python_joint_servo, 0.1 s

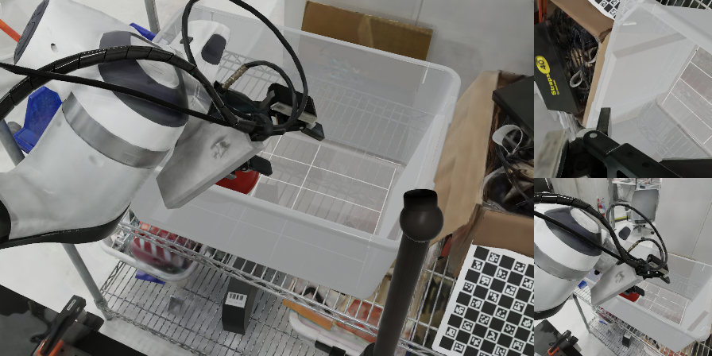R joints 16 -7 -22 -137 -73 144 19, 574 -129 361, 46 -57 -69, -35 60 -72, 89. Camera 158 -296 907, 53 27 -80, 45 -89 0
arm.servo_j([0.285, -0.121, -0.376, -2.388, -1.276, 2.520, 0.338])
arm.gripper.move(0.089)

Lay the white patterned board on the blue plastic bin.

arm.servo_j([0.192, -0.193, -0.439, -2.539, -1.676, 2.683, 0.580])
arm.gripper.move(0.081)
